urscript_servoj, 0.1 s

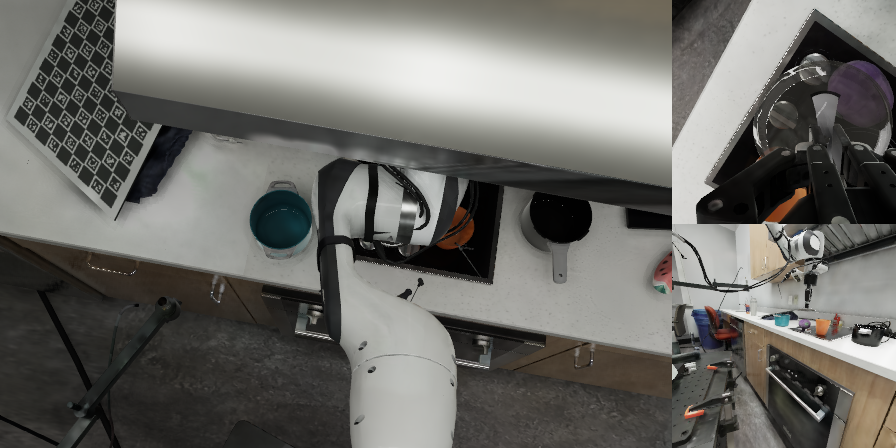R joints 5 22 14 -94 -5 114 61, 625 193 147, -3 0 -100, 65 76 -2, 12. Camera 260 120 1269, 26 13 -96, 46 -89 0
servoj([0.0820, 0.3903, 0.2472, -1.6488, -0.0907, 1.9977, 1.0680])
rq_move(221)

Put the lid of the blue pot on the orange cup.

servoj([0.0306, 0.4232, 0.2284, -1.6019, -0.0745, 1.9785, 0.9622])
rq_move(255)
